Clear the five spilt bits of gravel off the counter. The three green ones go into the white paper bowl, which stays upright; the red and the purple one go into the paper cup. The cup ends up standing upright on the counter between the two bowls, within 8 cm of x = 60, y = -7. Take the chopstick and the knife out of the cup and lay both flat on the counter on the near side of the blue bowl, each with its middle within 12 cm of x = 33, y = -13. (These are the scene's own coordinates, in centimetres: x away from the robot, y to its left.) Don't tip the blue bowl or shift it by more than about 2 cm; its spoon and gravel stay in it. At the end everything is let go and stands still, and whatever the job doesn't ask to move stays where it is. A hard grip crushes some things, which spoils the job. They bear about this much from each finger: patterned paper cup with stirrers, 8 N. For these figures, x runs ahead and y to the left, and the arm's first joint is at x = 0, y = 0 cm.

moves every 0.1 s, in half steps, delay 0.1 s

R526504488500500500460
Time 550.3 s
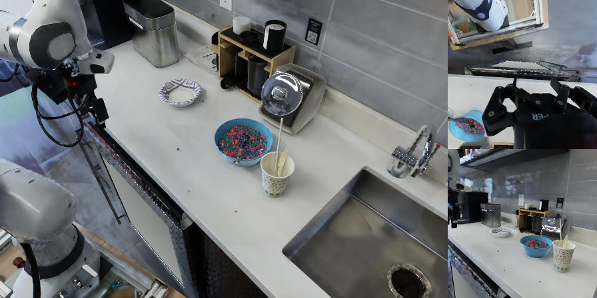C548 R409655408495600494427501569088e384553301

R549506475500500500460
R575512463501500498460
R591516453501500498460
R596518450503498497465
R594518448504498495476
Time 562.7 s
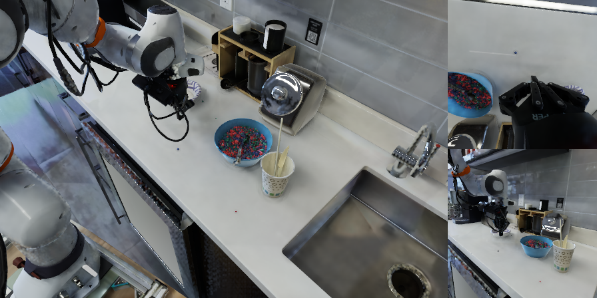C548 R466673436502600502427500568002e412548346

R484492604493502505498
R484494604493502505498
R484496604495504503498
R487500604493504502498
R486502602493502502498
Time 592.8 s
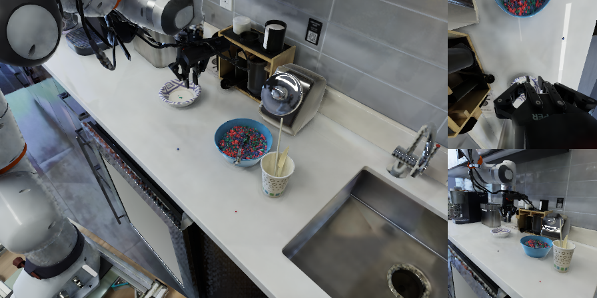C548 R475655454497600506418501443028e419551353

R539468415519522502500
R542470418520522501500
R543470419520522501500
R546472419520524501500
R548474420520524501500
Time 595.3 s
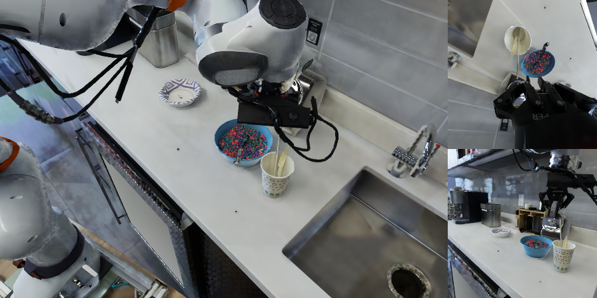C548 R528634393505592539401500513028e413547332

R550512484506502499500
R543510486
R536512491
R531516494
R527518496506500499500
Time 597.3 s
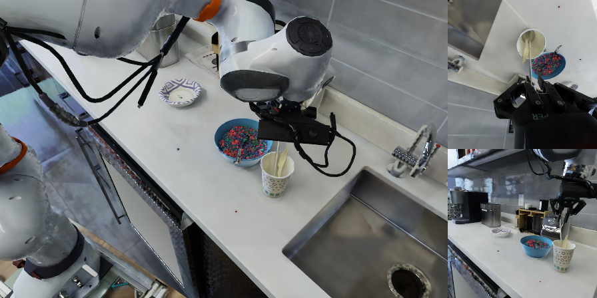C548 R537639390506591542401500514028e421548335

hold
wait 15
R499518504
R500530510499498502500
R501538514499496502500
R507540516
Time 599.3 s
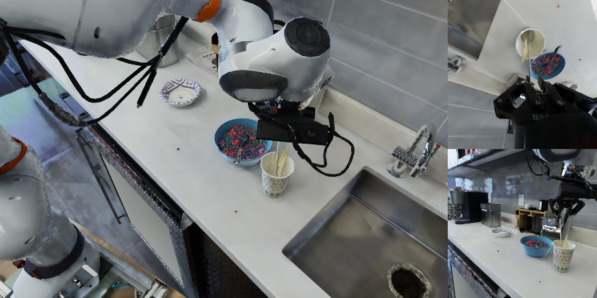C548 R535641391505591542401499514028e421548335

R511534515
R514532514
R515528513
R513528513
R513528513501494498500
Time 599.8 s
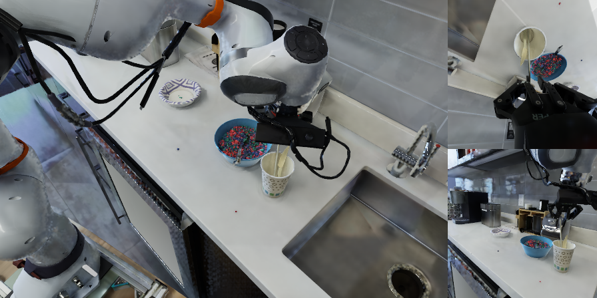C548 R536645393504591541401498514028e423549337

R513530513501494498500
R513524513500494497500
R512518510
R512514510
R512510507
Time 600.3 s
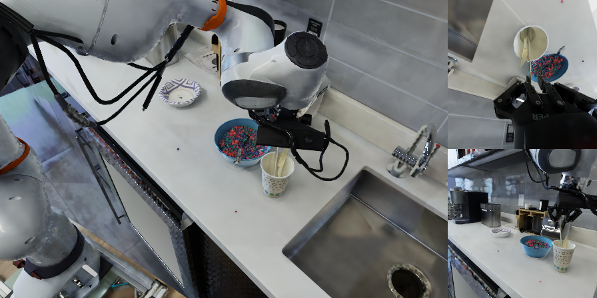C548 R536647393504591541401498513028e424549338

R512510507
R512510507
R511510506
R509506505
R507502504
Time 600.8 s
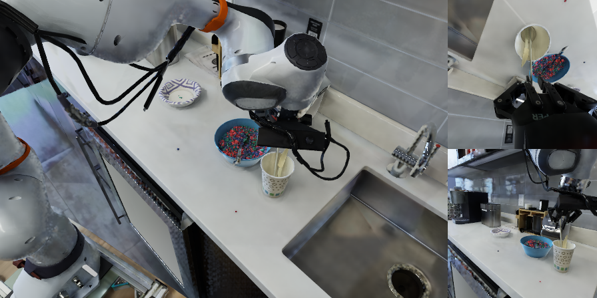C548 R536648394504591541401499511028e425549338

R507498501
R506494499
R503496500
hold
hold
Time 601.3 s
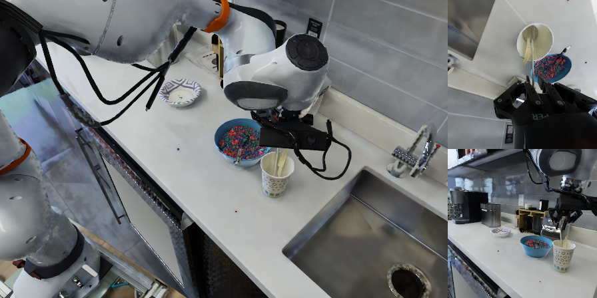C548 R537648394505591541401500511028e425550338

hold
hold
R498500499502500501472
R497500500502500501472
R498500499502500501475
R498500499500500500486
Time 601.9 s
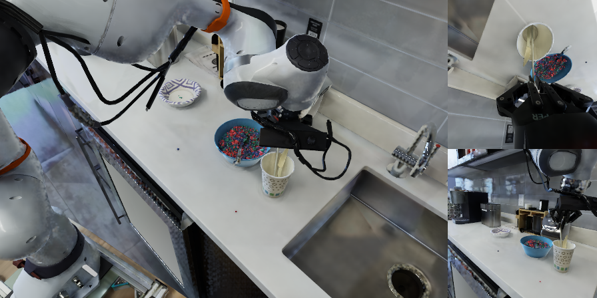C548 R537648394505591542401500511010e425550338

R497500500500500500495
R497500500500500500495
R499472502500500500495
R499444504
R498416506
R495398503
R492392501
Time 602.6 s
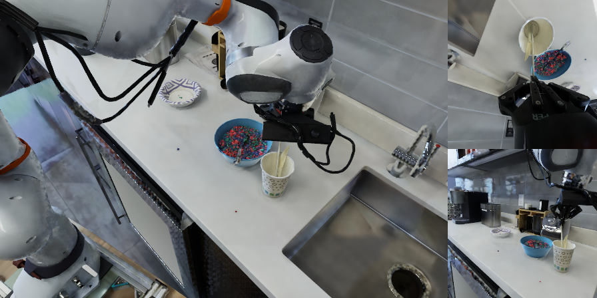C548 R538642396505590543401500510005e425549338

R490394497495504503495
R491396495495504503495
R492400494493504502495
R472418490492502501495
R452436486489500501495
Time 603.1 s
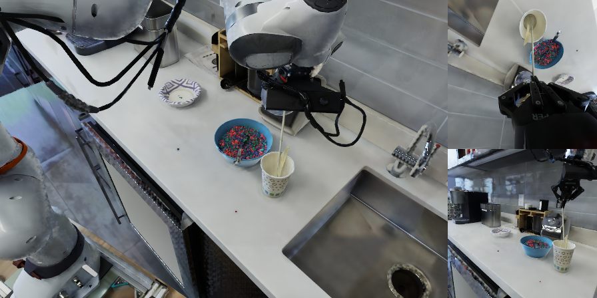C548 R538621398505589544400501509005e420548335

R426470480483496499496
R410496477477492497496
R397522474469486493496
R389538474466484490496
R389544474465482489496
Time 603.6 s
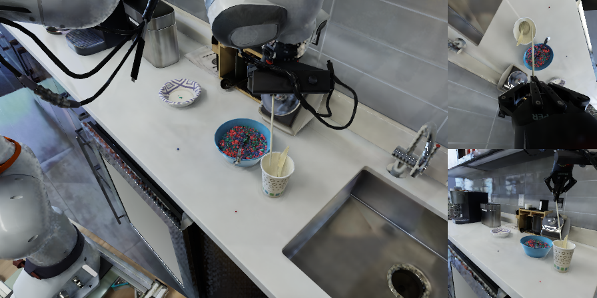C548 R526619396503594534400503499005e412547332

R392546473465480486496
R399550474464480484496
R404552475466480482496
R408554476466480482496
R411554479467480480496
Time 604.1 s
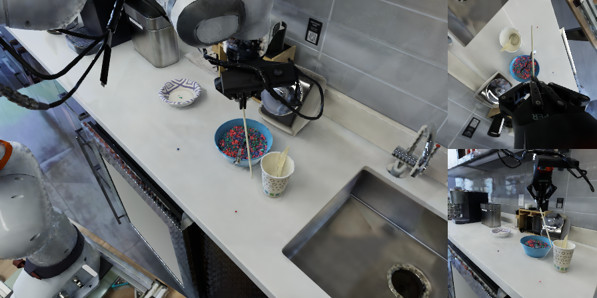C548 R510628394502599516402505483005e403546329

R416556480467478478496
R417556481467478478496
R420558484467478478495
R422558485469478477496
R428560487469476477496
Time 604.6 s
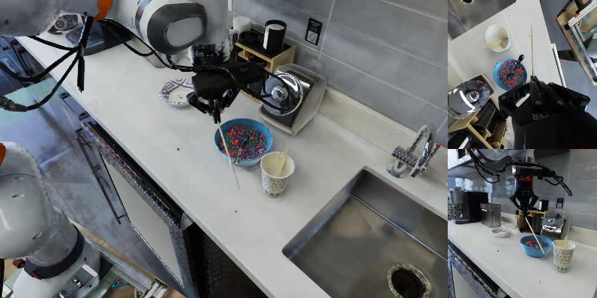C548 R493640393508599494407505463005e395546327

R429560488469476477496
R432560491469476477496
R435562493471476476495
R439562496471476476496
R441564496471474476496
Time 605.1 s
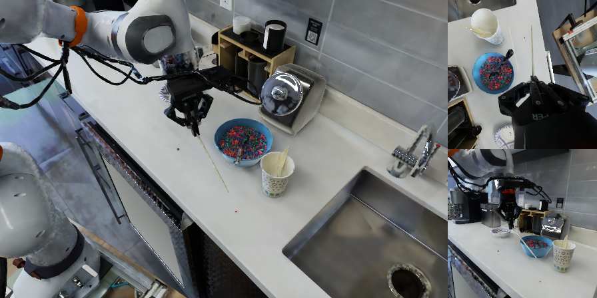C548 R481651393516596478414503448005e392546327

R445566501471474476496
R449568505472474477496
R453574510477478478496
R454578514481480482496
R458580517489486485496
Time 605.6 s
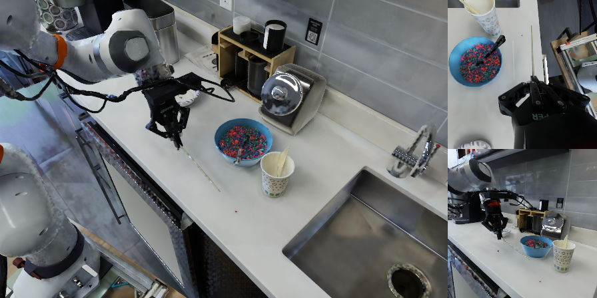C548 R468665394530588463425498434005e392546332

R462578518495492488496
R476558514498496490495
R483552512502498491495
R487546513504498493496
R490542512505498491495
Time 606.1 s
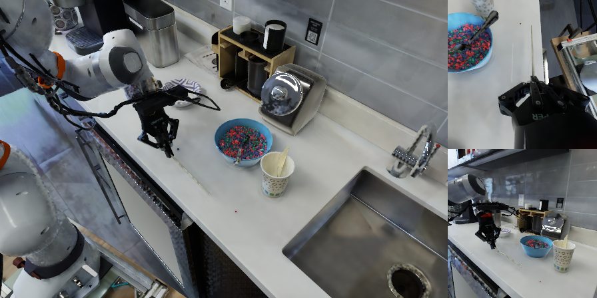C548 R462676396532586460427495432005e398546338

R490538510503498490496
R492530509503498490496
R496526507505498491495
R499522507505498491496
R503522505505498491496
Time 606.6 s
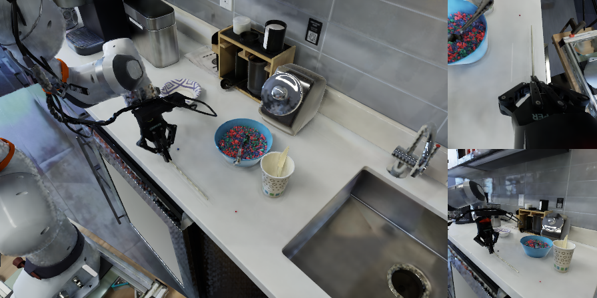C548 R460681397532586459427495432005e401547341

R503522505505498491495
R502522504506498492496
R502518504506498492495
R503512503506498492495
R506506502505498491495
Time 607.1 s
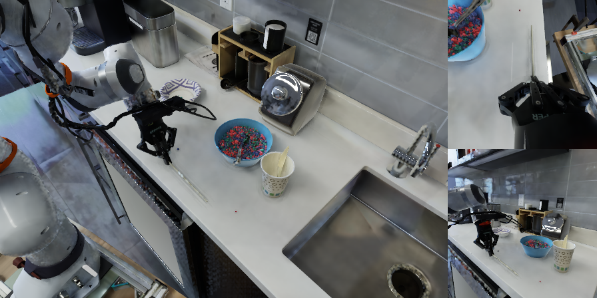C548 R459685397532586460427495432005e404547343

R506504502505498491495
R506502502505498491495
R506502502505498491496
R504502501505498494495
hold
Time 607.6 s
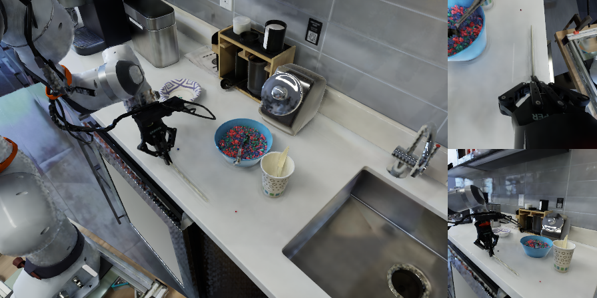C548 R460686398534585461427498431005e404547344

R503498497
R503494497
R503494497
R501492498
R501494498
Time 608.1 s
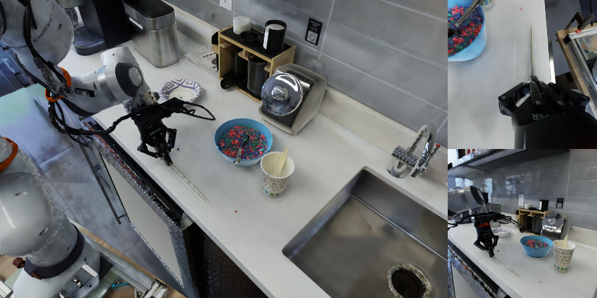C548 R460686398535585462427500431005e404547344

hold
hold
hold
hold
hold
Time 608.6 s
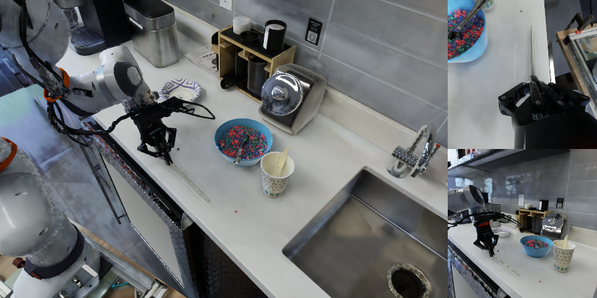C548 R460685397536585462427500431005e403547343

R499500502499500502524
R499500502499500502523
R499500502499500502522
R499500502499500502512
R502472501
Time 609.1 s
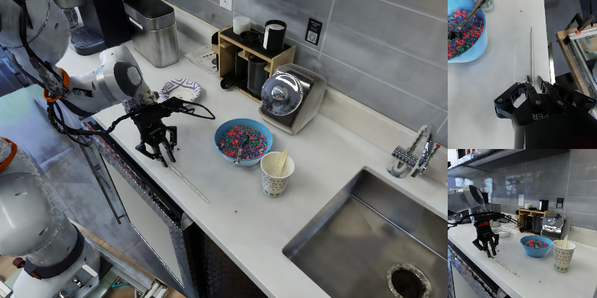C548 R460685397536585462427500431028e402547342

R503446500
R522426495503506503500
R540414489507510501500
R559418481516520503500
R569426476522528505500
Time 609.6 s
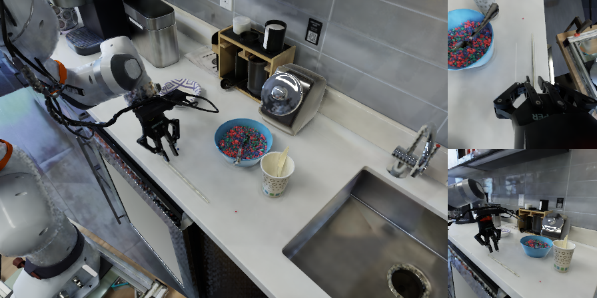C548 R465676397535587465426503433028e397546337

R574436473526534509500
R577444478531536510500
R579450482536538509500
R580454485536538509500
R581458486538538508500
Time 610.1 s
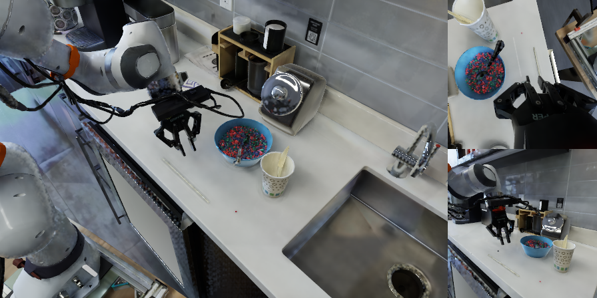C548 R478666393526593474413511451028e394546331

R581460486538538508500
R583462488538538511500
R584462486538538511500
R587464489538538511500
R590468488536540509500
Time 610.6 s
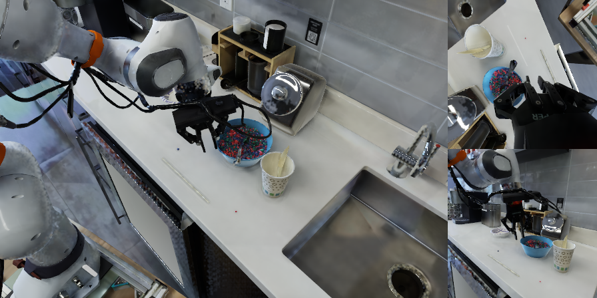C548 R495658389518598494404517479028e395546328

R591472490536540509500
R593478491535538511500
R596482491537538512500
R599484490537538512500
R603486491537538512500
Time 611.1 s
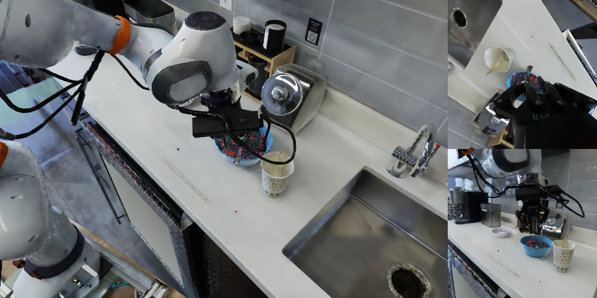C548 R508651386516598512401515505028e399546327

R604488490535538511500
R606492491535538511500
R603496491532534511500
R582504495524526509500
R574510499516518508500
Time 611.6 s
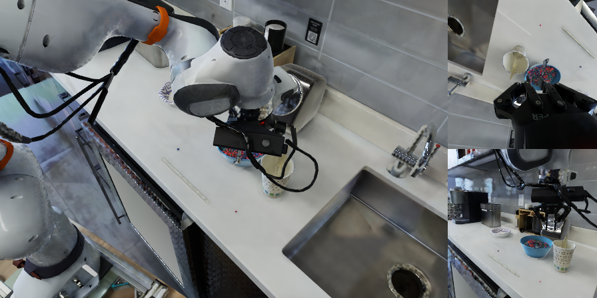C548 R525646382517593533406506533028e407546328

R566512502511514506500
R560514503508510506500
R556514502508508506500
R547516503506508505500
R540520502505504507500
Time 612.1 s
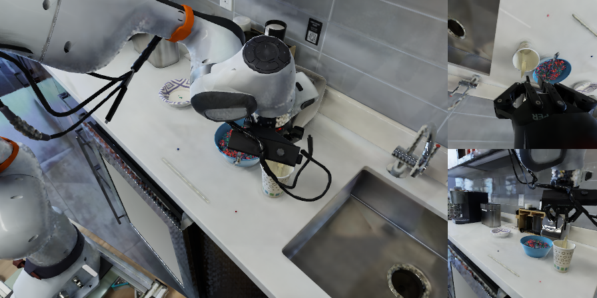C548 R534645382519591537408503540028e413547331

R534524502503502505500
R532526505
R530528504
R532528505501502506500
R527524504
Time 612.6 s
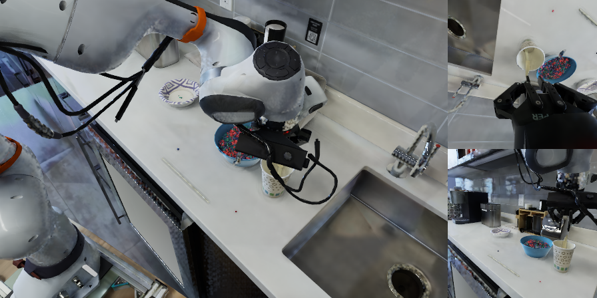C548 R537646382519591538409502541028e416547332

R523522503
R519518502
R514518501
R512516502
R506512502
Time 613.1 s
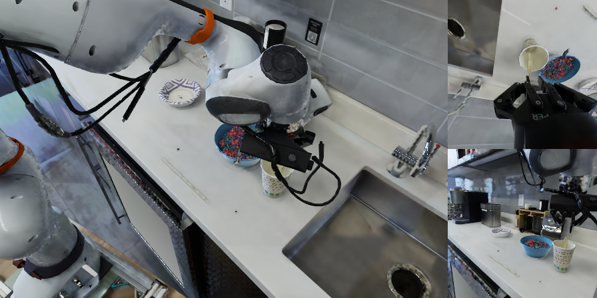C548 R540648382518591538409501542028e419548334

R502506504
R497500503
R495496503
R493494502
R492496501
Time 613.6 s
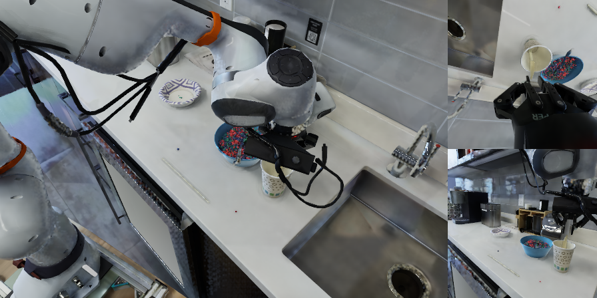C548 R541650382517591538409500542028e421548335

R492496501
R494498501
R494496501
R494496501
R494496501
R496498499
R496498499
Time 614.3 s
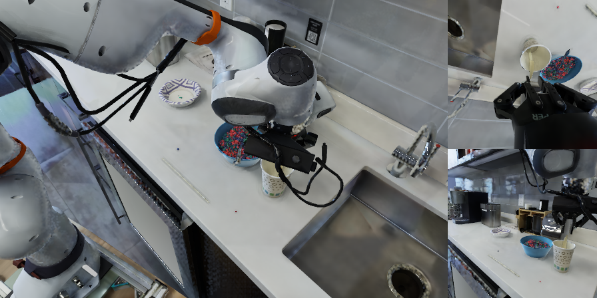C548 R540649383517591538409500541028e421548335

R496500499
R496502499
R496504499
R497504497
R497502497
hold
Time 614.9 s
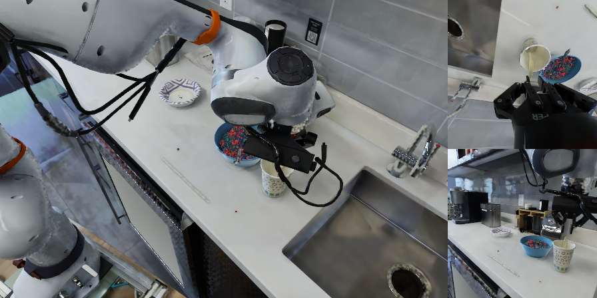C548 R540649383517591538409499541028e421548335

hold
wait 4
R503514505500494500500
R505526507500488500500
R507532511501484498500
R511536512500484500500
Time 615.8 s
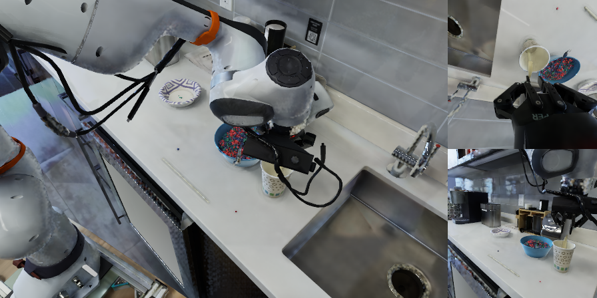C548 R539650383516591539407500538028e421548335

R512532510500488500500
R514530511500492500500
R517526514
R519524515
R521524515
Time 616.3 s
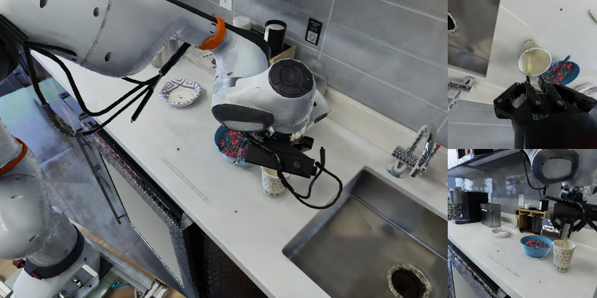C548 R538654384513591540406499533028e423549336

R523522513
R524516509
R525512508
R525508508
R526508506
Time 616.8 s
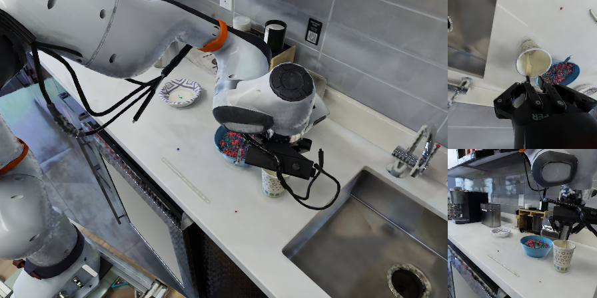C548 R538656385512591540405498533028e424549337

R526508506
R523508506
R518506507
R512504505
R505500504
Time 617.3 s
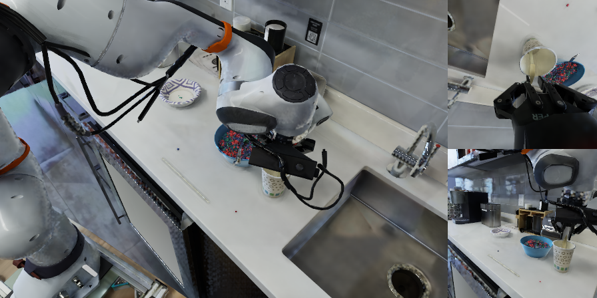C548 R541657385514591540406500533028e426550338

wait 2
R497498500
R496498499
R496498499
R496498499
R497498497
R497498497
R497498497
R497498497
R497498497
R497498497
R497498497
R497498497
R497500497
R497500497
R496502499
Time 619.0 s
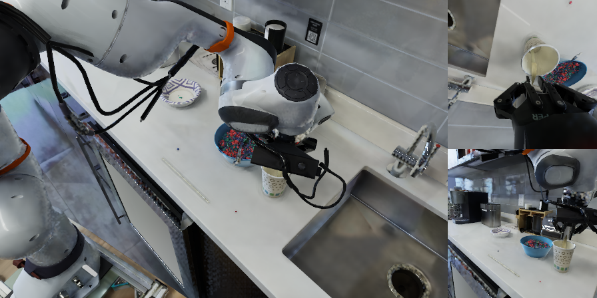C548 R542657385514591540406500533028e426550338

R496502499
R494502501
hold
R497500500500500500472
R500500500500500500472
R500500500500500500475
R500500500500500500485
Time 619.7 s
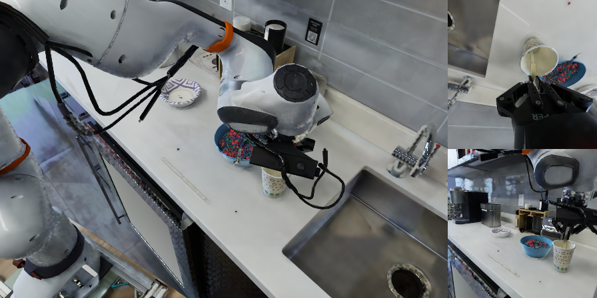C548 R541657386514591540406500533012e426550338

R500500500500500500491
R500500500500500500491
R502472501500500500491
R502446504
R503418505
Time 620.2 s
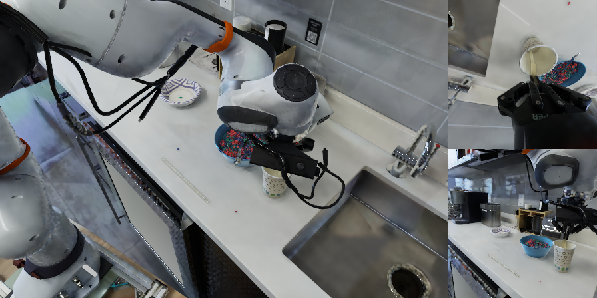C548 R541655386515590541406501533009e425550337

R502402507
R502396507
R502396504495500506491
R503400503495500506491
R504404501495500506491
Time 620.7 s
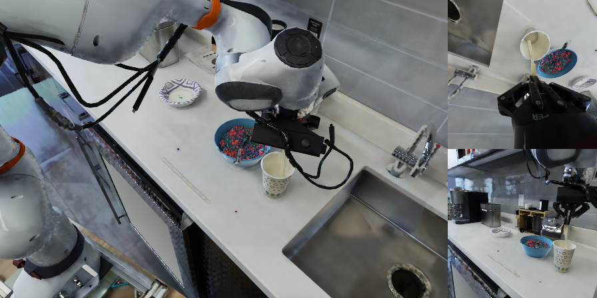C548 R541637388515589542405501532009e419548334

R488418498491498505491
R468430495488496505491
R442462491479490503491
R424486489473484501491
R412512487466478498491
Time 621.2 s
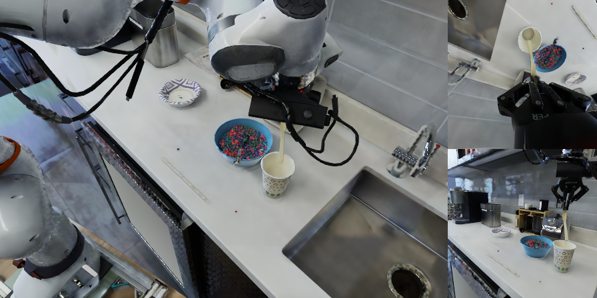C548 R537625388514591539404503528009e414547331

R402528487461474497491
R399538487457470496491
R399540487457470496491
R404542488458468494491
R406544488458468494491
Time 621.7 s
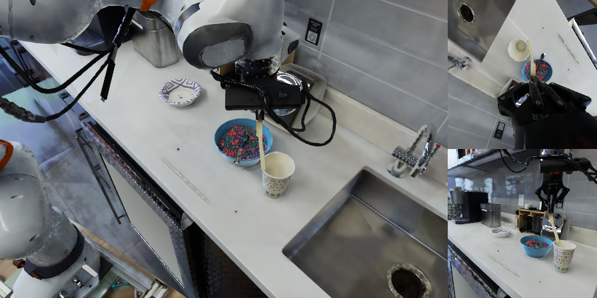C548 R521630388512597520401511507009e404546328

R409546487457468493491
R412548490458470491491
R415548493458470491491
R419548495458470491491
R423550499459470490491
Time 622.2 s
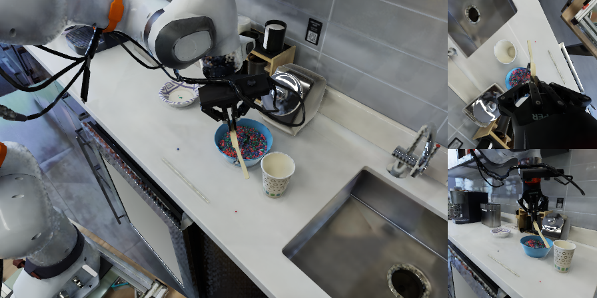C548 R503641388516599496403514478009e397546327

R428550500459468490491
R431552502458468488491
R434552505458468488491
R438554509459470487491
R443554513459470487491
